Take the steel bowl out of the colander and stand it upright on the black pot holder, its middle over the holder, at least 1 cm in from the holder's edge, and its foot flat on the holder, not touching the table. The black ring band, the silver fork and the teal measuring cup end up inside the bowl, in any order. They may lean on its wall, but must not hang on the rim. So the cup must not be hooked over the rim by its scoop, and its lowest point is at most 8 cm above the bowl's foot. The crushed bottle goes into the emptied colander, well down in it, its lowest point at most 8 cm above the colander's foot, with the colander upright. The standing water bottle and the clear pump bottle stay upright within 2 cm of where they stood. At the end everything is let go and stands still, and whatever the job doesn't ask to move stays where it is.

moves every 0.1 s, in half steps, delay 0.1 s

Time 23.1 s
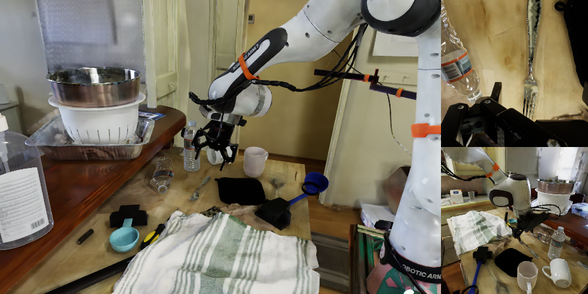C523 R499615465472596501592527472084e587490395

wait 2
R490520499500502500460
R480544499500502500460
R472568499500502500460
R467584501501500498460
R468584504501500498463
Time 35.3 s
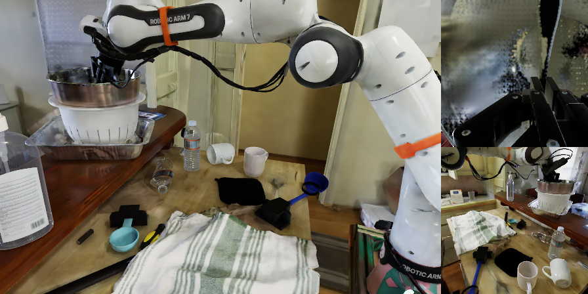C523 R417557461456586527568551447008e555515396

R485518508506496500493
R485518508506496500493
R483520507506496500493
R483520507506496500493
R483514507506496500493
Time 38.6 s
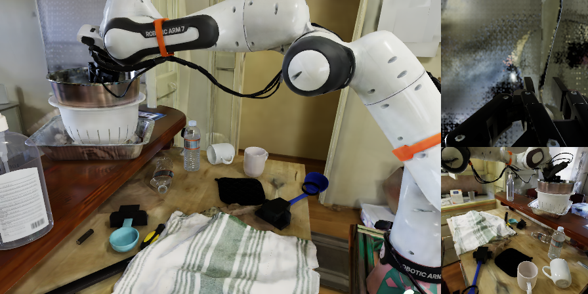C523 R415561462457586529570552450023e553518397

R501500496
hold
hold
hold
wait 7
R504480501501500498518
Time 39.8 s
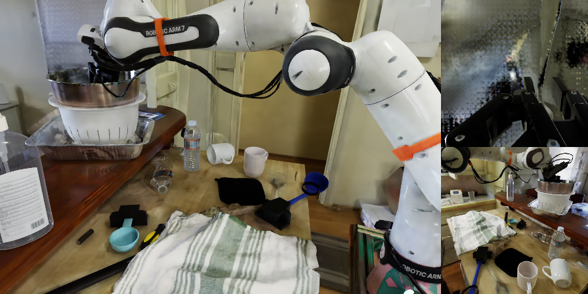C523 R415561462457586528570552450023e553518397

R503460503500500500518
R508438499499502502516
R510424498497502503507
R530408478488502505500
R547400461479504506500
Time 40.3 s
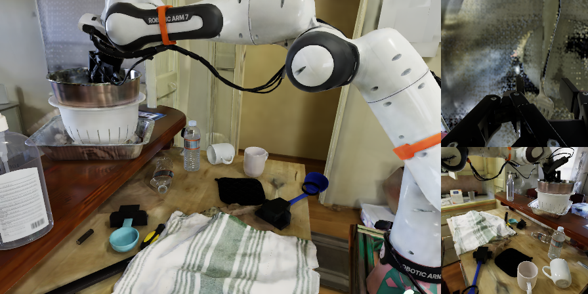C523 R417553461456586527569551449041e555515397

R568396440468506504500
R586400426460506503500
R587422425462506501500
R585444431466508499500
R575478438472508499500
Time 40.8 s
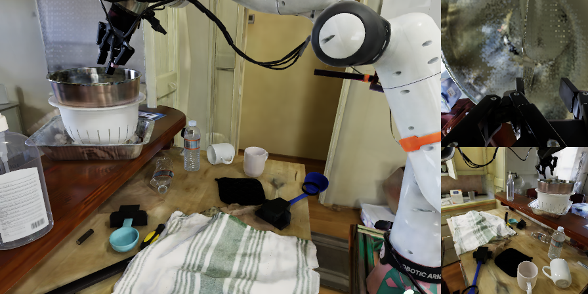C523 R428534450454588510567542439041e565504395

R567502444474510499500
R555526452479510500500
R546538460483510501500
R524548476490510502500
R503554487495510503500
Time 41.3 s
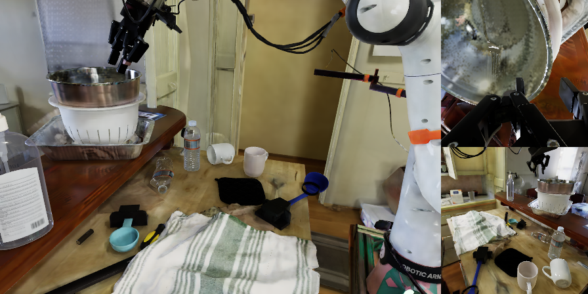C523 R439534439455589498567532433041e576495391

R489554498496508505500
R478550504499508504500
R474542509500508506500
R475524513500508506500
R473520513500506506500
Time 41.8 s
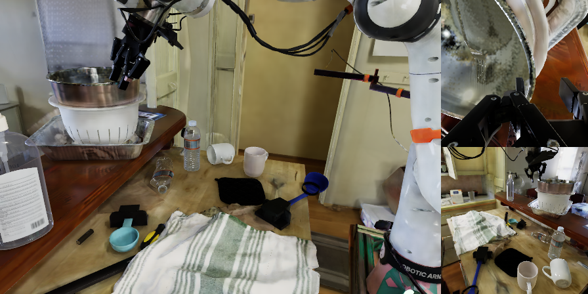C523 R440543437456589496566530432041e578493389

R471516515502506504500
R470518516502506504500
R467520516503506505500
R466520518503506505500
R464520517503506505500
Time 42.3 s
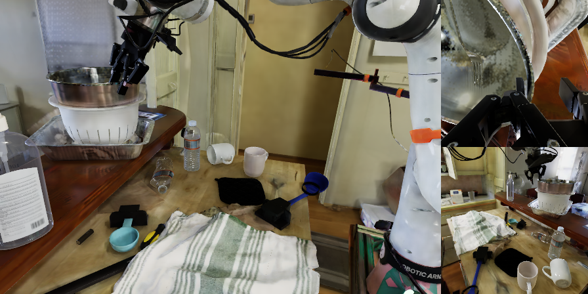C523 R439546436456589496566530431041e577494390

R467516516502506504500
R470512516502506504500
R471506518503506505500
R471502518503506505500
R473500516503506505500
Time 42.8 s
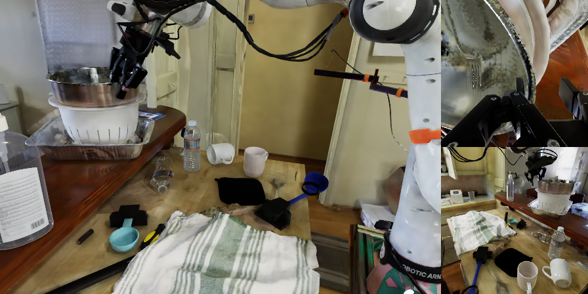C523 R438549436456590496566529431041e576494390

R473500516503506505500
R477502514502506504500
R482500511
R489498509
R493496508
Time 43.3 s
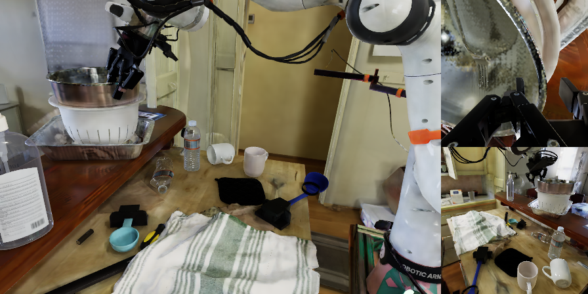C523 R435549437453588497564531430041e575495390

R498496506
hold
hold
R506502500
R506502500
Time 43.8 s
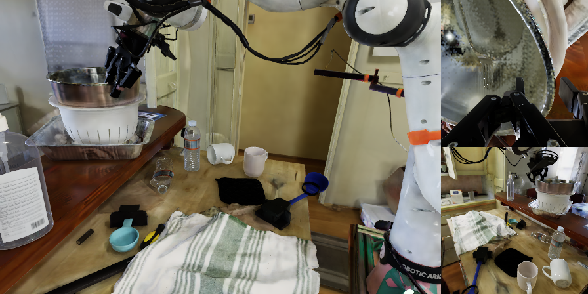C523 R434549438453588498563532429041e574496391

R504502498
R504502498
R504502498
R506502500
R506502500
R506502500500500497460
R504502498501500498460
R504500498500500500462
R501498498500500500471
R501498498500500500480
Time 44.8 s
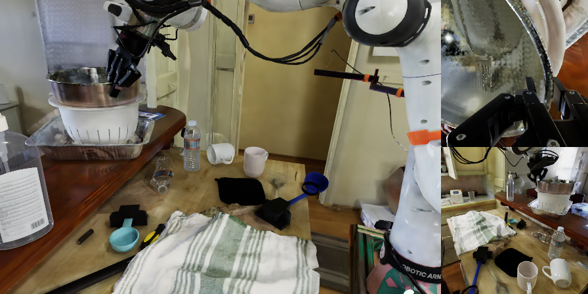C523 R434549438454589498564532430016e574496391

R501498498500500500490
R499494502500500503494
R499492502500500503494
R499492502500500503494
R499492502
R499492502
R499492502
R499492502
R499492502
R499492502
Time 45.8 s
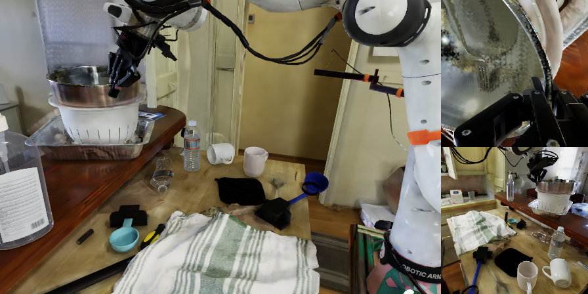C523 R435550438454589498564531429007e574496391

R497496500
hold
hold
R498488499
R500474497
R500454497
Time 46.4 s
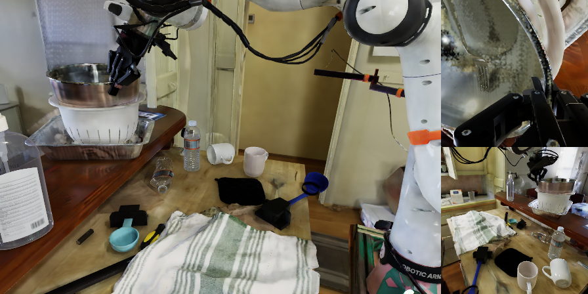C523 R435548438454589498563532429007e574495390

R500438497
R503422497
R504412498
R524418500501500498494
R540426503504502498494
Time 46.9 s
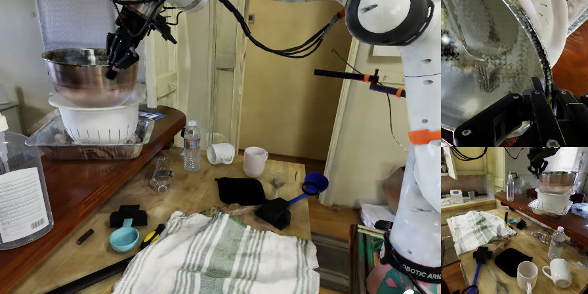C523 R434536438451587498563533430007e576495390

R567450503507504501494
R591468500508504499494
R603484497510504501494
R613498498511504502494
R619506495513504503494
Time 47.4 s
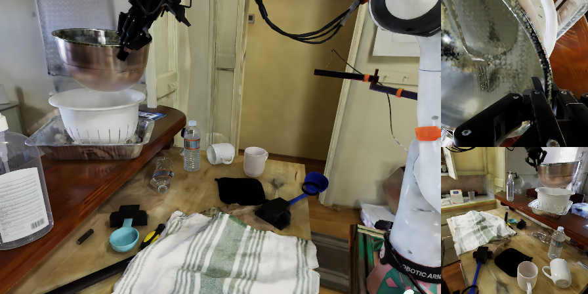C523 R444525438448586502560537429007e585489387

R622514495513504503494
R599516493511502502494
R599520493510502501494
R600522495511502502494
R606524497511502502494
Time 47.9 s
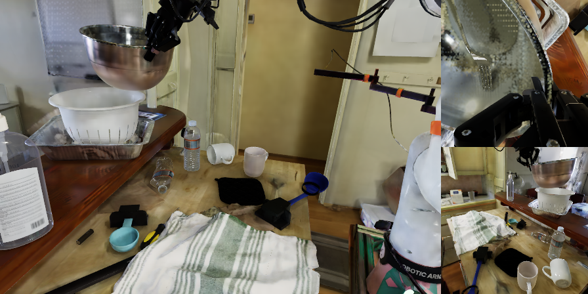C523 R461526438446584507556542429007e602483380

R591520500511500502494
R592522498510500501494
R595524498509500502494
R588526500509500502494
R591534500507500501494
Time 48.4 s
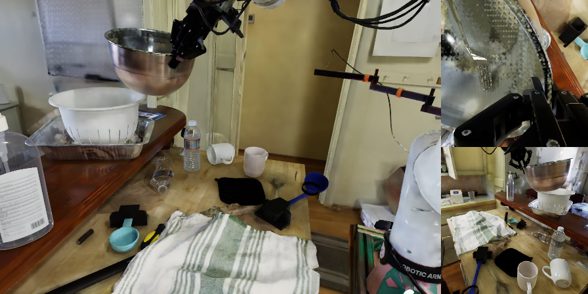C523 R476529438445583510554545429007e616481374

R592540498506500500494
R576536498
R574544498
R571550498501496498494
R575558499
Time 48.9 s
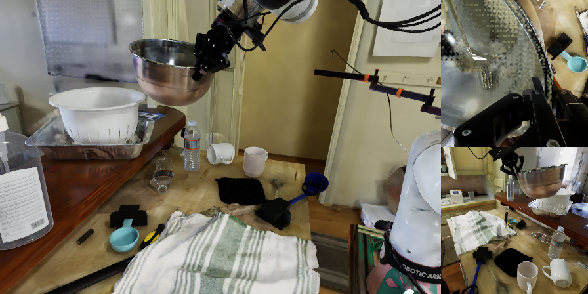C523 R490537438445583511553545428007e628482369

R559544499500494497494
R559546499
R558546498498494499494
R564554497497494497494
R554544499
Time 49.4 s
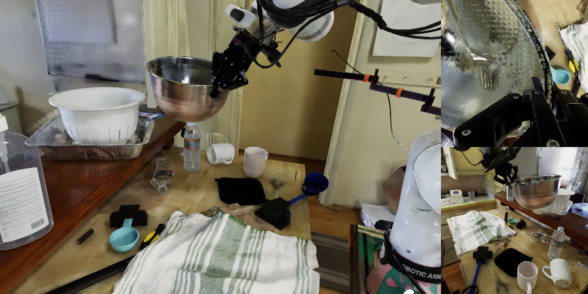C523 R502548438448585509556542428007e635483367

R555546501497494500494
R557548499497494500494
R562556499497494500494
R551544499
R554544499498494499494
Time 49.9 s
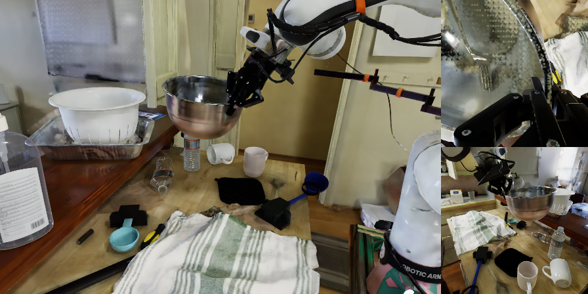C523 R513560438450586505558538428007e640485366

R555546498498494499494
R561552500497494500494
R551542499
R552544501497496500494
R554546499497494500494
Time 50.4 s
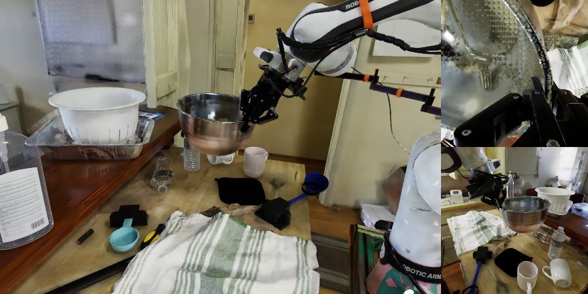C523 R523571438452588501560534428007e644486365

R560552502497494500494
R548542502
R550544504499496502494
R548548502499496502494
R554556502497494500494
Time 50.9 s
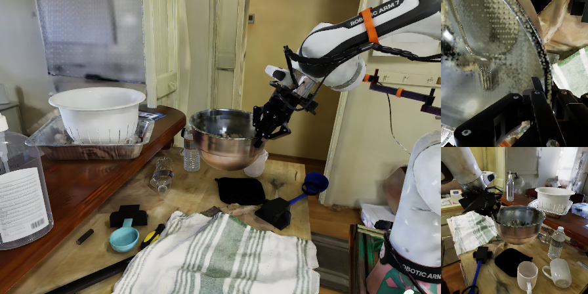C523 R534583438454589497562530428007e646487364

R543542503
R536548505
R527550505
R519542506
R510544506
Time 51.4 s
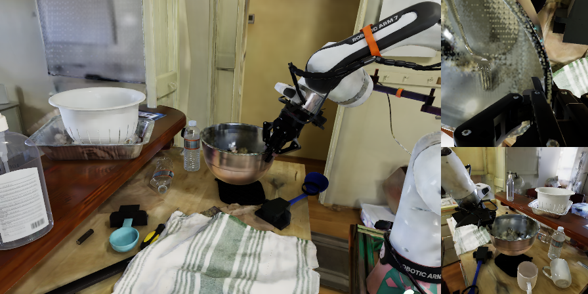C523 R542594437454589495563529428007e647488365

R501542508
R495540509
R491530508
R491526508
R489520509
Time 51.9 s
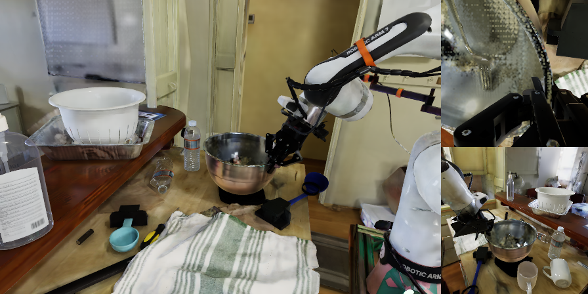C523 R544602437454589495563529428007e645486368

R491516511e470490519
R491516511e470490519
R491516511
R491516511
R491512508
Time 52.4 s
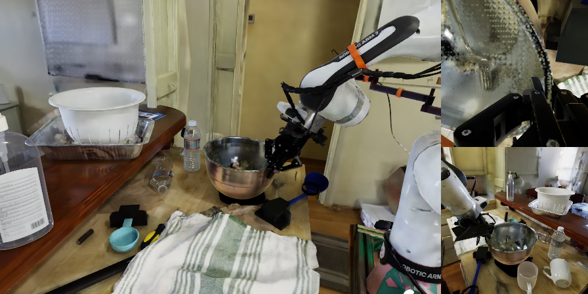C523 R544606437454588495563529428007e642485371

R491506508
R491500508
R491496508
R491494508
R491494508
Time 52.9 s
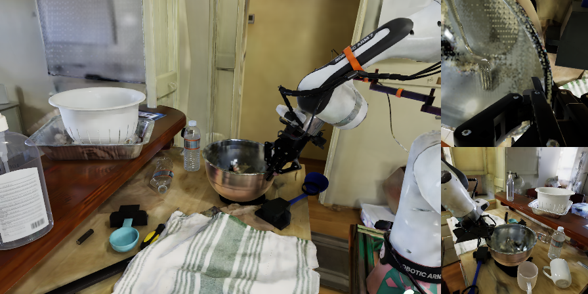C523 R544608437454589495563529428007e640485372

R491494508
R493496508
R496498505
hold
hold
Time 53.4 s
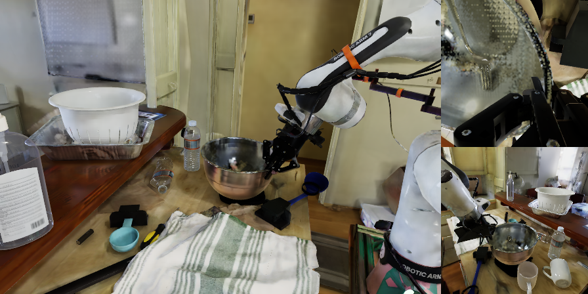C523 R542607438453588496564530429007e640485373

hold
hold
hold
hold
R500498497498500499524
R500498497498500499524
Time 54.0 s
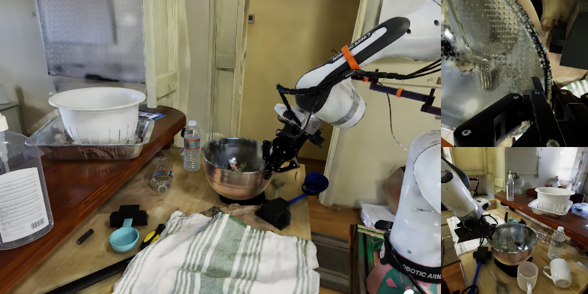C523 R543607438454589496564530429007e639484373

R500498497498500499523
R502504494498500499514
R505508488497500497505
R505510488
R506508490
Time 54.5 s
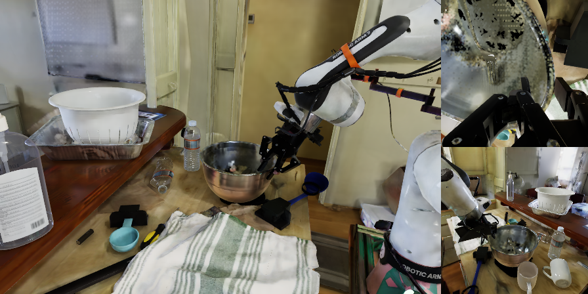C523 R542606439453588496564531429031e639484373

R507508492
R507506495
R504504498
hold
hold
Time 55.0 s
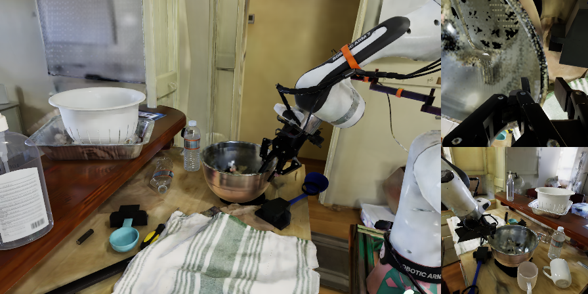C523 R542607438454589495564529429031e639484373

R503500503
R503500503
hold
hold
R509486502
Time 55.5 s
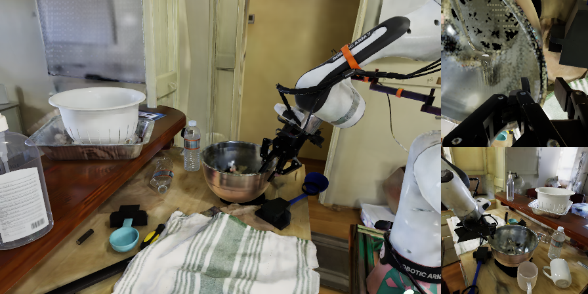C523 R542607438454589495564529429031e639484373

R514472502
R521458503
R524444503
R529438504500500503500
R531436504500502500500
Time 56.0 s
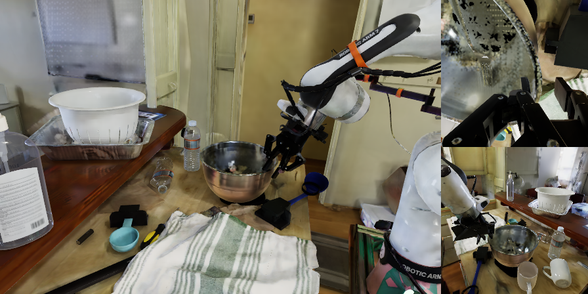C523 R546604439456589495564528428031e642485368

R542446507500510497500
R552458511498516493500
R563478516498522487500
R571496519496528483500
R575518523496532478500
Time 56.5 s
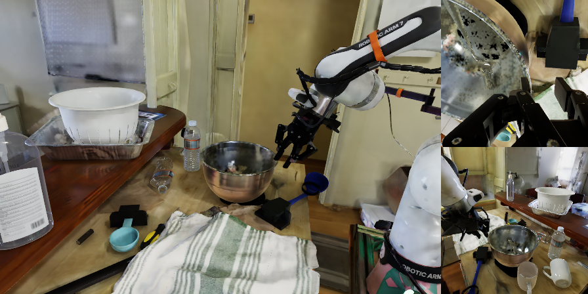C523 R555597441459591498559524423031e646488357

R578534526494536476500
R558530519496526480500
R557538523494528479500e449484501
R556544527493528478500
R547540525494524479500
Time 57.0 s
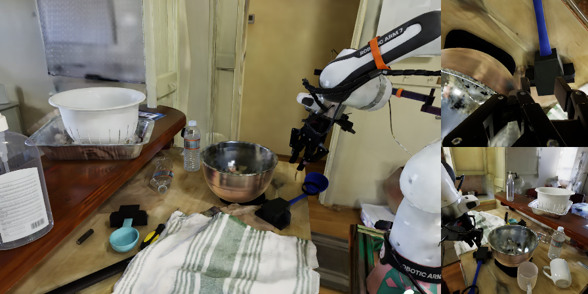C523 R567602445471596502544515412031e641487352

R544542528496524480500
R537538530496522483500
R534534535498520485500
R528528535499518486500
R519520533501512490500
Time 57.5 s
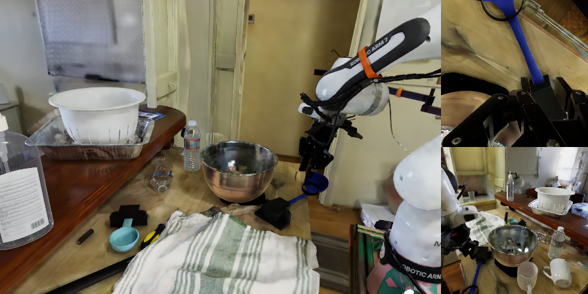C523 R576609447482598501532507405031e633485355

R513516530502510491500
R510514528501508493500
R510512528501508493500
R509512526502508494500
R510512528504508493500
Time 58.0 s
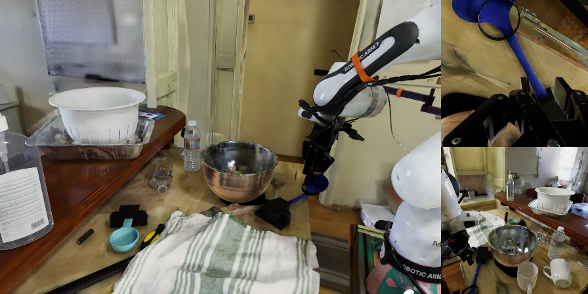C523 R580612449487599500525504403031e629483358

R510514525504508493500
R506510524502504494500
R501506520
R499502520
R497500519
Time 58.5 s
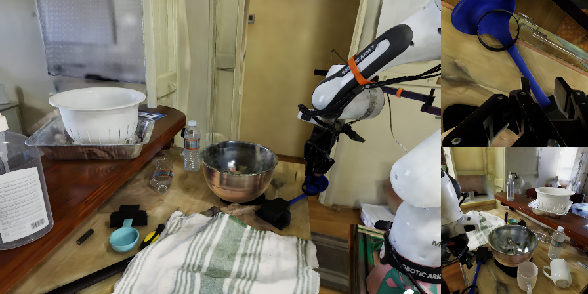C523 R582614451490599500522503402031e627483360

R497498519
R497498519
R497500516
R496500510
R498502506
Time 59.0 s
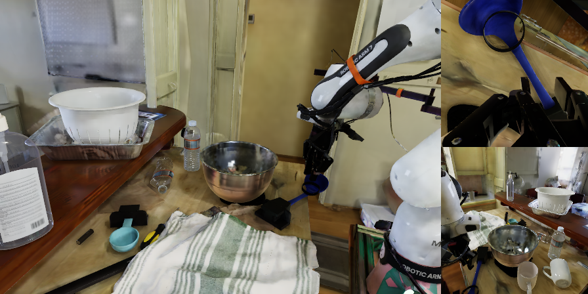C523 R582614453490600502522504403031e626482361

hold
hold
hold
hold
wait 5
R512512505500506497489
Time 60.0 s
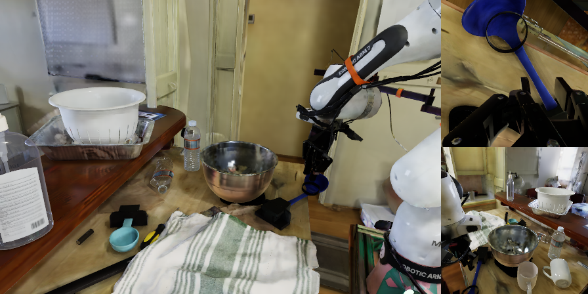C523 R581614453491600502522504403031e625482363

R525524514498512493489
R541546526498518487491
R552562532495520485500
R549562532495518485500
R539562529495512488500
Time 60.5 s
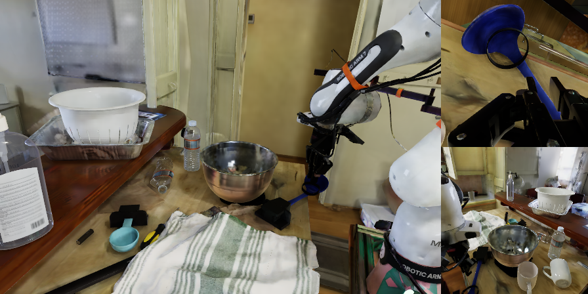C523 R586619455495600502514503401019e623482367

R526558522497508492500
R520552517497506495500
R515544513497504495500
R512536511
R511530509
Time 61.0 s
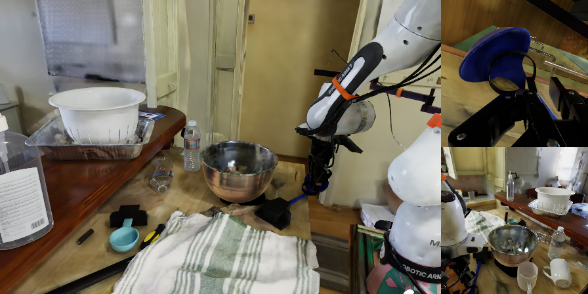C523 R589628458499600501510501401019e617481378

R509526508
R510526506
R509526505
R509524505
R507518504
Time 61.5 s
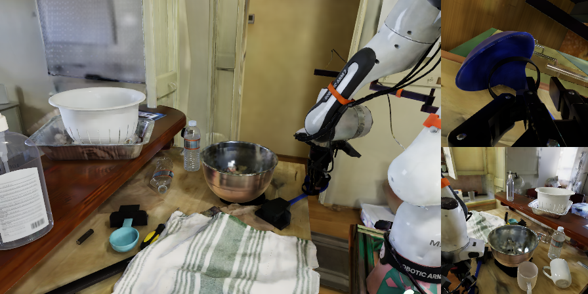C523 R590632459500600500510500401019e615482383

R506512505
R506508505
R505506504
R505504504
R506504502
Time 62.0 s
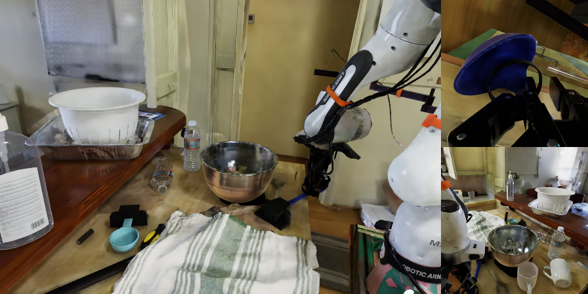C523 R590633459501600500510500400019e614482385

R506504502
R504504501
hold
hold
hold
hold
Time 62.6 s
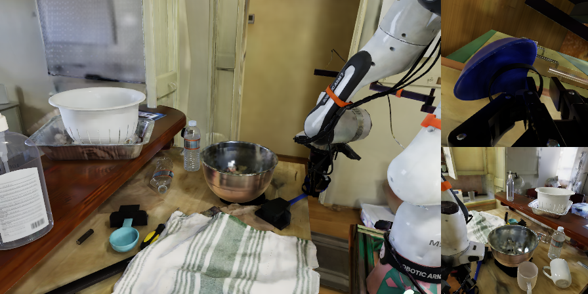C523 R591634459501600500509500400019e613482386

hold
hold
R500498500502500501481
R500498500502500501481
R500498500500500500483
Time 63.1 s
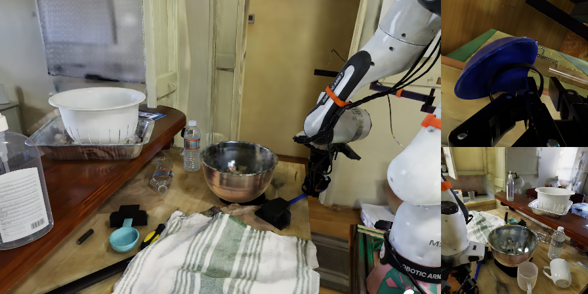C523 R591634459500600500509500400013e613482386

R501500498500500500493
hold
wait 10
R504478498
R504458498
R500432497500504500498
